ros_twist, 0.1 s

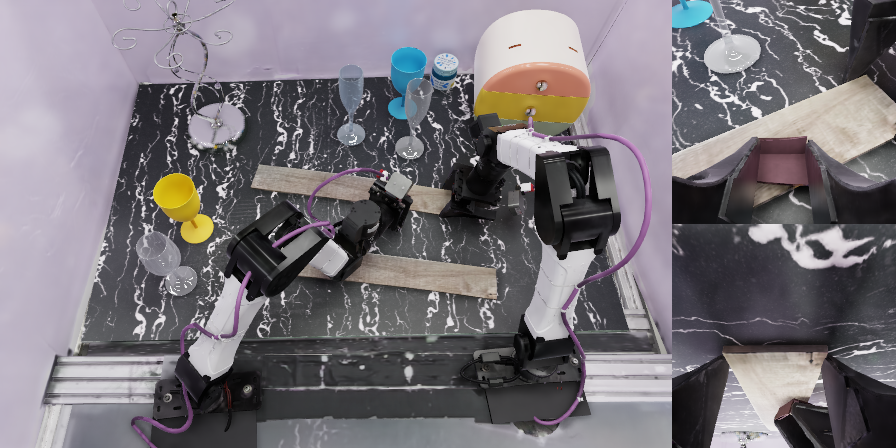R 373 -224 12, 4 16 -99, -96 27 0, 69. L 387 -117 34, 75 -64 -12, -65 -75 -6, 36. Camera -174 47 962, 47 -1 -88, -8 -100 -3

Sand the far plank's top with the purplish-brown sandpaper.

right_twist: {linear: {x: 0.000, y: 0.000, z: 0.000}, angular: {x: 0.00, y: 0.00, z: 0.00}}
right_gripper: {position: 0.050}
left_twist: {linear: {x: 0.025, y: 0.088, z: 0.001}, angular: {x: 0.00, y: 0.00, z: 0.13}}
left_gripper: {position: 0.000}
